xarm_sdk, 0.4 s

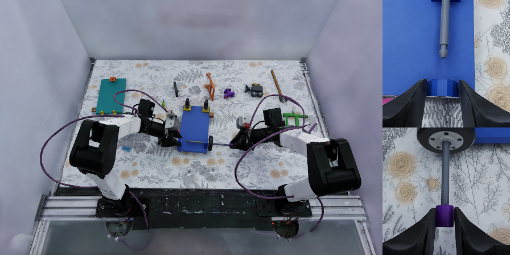R 237 -127 63, 8 91 -41, 100 -9 -1, 17. L 259 92 57, -7 -90 -42, -100 8 1, 31. Camera -194 36 937, 50 1 -86, 0 -100 -1
right.set_servo_cartesian([236.6, -126.5, 62.7, -178.0, -65.5, 82.8])
right.set_gripper_position(158)
left.set_servo_cartesian([258.8, 91.7, 56.5, 178.5, -64.8, -93.0])
left.set_gripper_position(282)

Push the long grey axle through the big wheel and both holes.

right.set_servo_cartesian([238.0, -118.7, 63.8, -178.3, -65.6, 82.8])
right.set_gripper_position(0)
left.set_servo_cartesian([258.7, 91.5, 56.4, 178.4, -65.0, -92.9])
left.set_gripper_position(0)
